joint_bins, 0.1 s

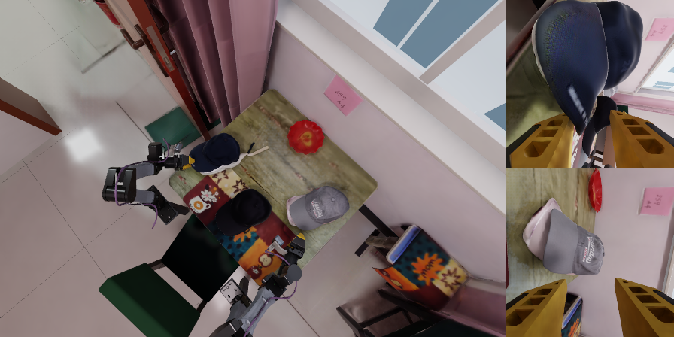R joints -3 77 31 25 -22 -98, 388 -269 161, 88 33 -33, 32 11 94, 49. L joints 43 86 19 9 71 -33, 266 345 70, 77 -57 -29, 23 -17 96, 36. Camera 275 -113 1256, 16 18 -97, 73 -68 -1

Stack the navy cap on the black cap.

128 128 128 128 128 128 136 128 128 126 132 128 125 95
